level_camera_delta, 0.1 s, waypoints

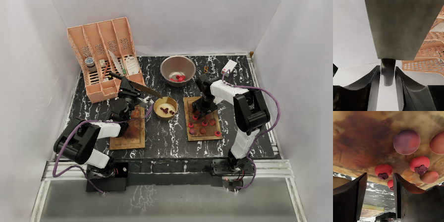R 166 924 489, -1 100 2, 53 2 -85, 42. L -206 742 575, 12 -4 99, -31 95 8, 22. Camera 971, -1 88 48, 100 1 0

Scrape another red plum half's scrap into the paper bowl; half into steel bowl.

R500514498497500499495 L500500500500501500478
